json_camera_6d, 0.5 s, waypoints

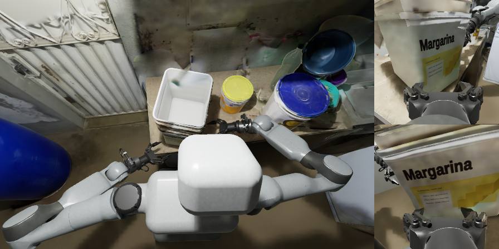R 116 34 1100, -90 13 43, 16 -81 57, 89. L -120 134 1053, 74 -36 57, 59 74 -31, 89. Camera 1126, 1 -39 -92
{"right": {"position": [0.116, 0.034, 1.100], "rotation": [-0.418, -0.573, -0.705, 0.155, -0.810, 0.565], "gripper": 0.089}, "left": {"position": [-0.120, 0.134, 1.053], "rotation": [0.314, -0.565, -0.763, 0.595, 0.744, -0.306], "gripper": 0.089}}

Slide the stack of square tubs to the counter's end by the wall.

{"right": {"position": [0.114, 0.036, 1.103], "rotation": [-0.415, -0.575, -0.705, 0.152, -0.808, 0.569], "gripper": 0.089}, "left": {"position": [-0.120, 0.134, 1.053], "rotation": [0.312, -0.566, -0.763, 0.595, 0.743, -0.307], "gripper": 0.085}}
